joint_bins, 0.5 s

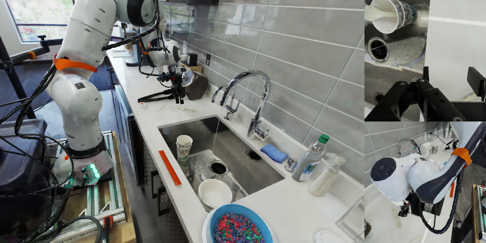R joints 23 29 16 -108 -32 121 51, 496 300 261, 6 -37 -93, -11 92 -38, 56. Camera 105 -601 774, 35 76 -55, 92 -39 5

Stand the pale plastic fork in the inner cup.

147 123 115 123 120 155 206 160
